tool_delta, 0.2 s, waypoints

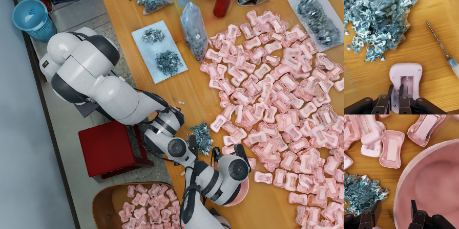R 204 1240 3, -3 100 8, 32 8 -94, 52. L 16 1325 50, 0 100 0, 10 0 -99, 12. Camera 1343, 0 98 18, 100 0 0

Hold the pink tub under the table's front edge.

R502502500500500498500 L499498502501500500488
